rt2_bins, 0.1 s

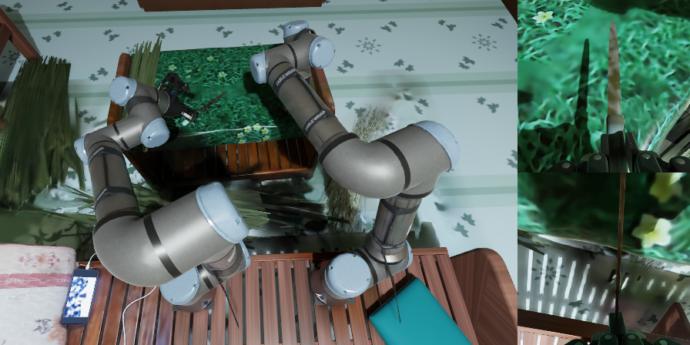R 517 -156 243, -41 -12 -90, 29 -96 -1, 2. L 563 227 257, 41 -41 -82, -70 -71 0, 18. Camera -110 14 1075, 46 -1 -89, -4 -100 -1

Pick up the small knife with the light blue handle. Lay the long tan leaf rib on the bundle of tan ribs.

0 128 128 128 128 128 128 255 128 128 128 128 128 128 254
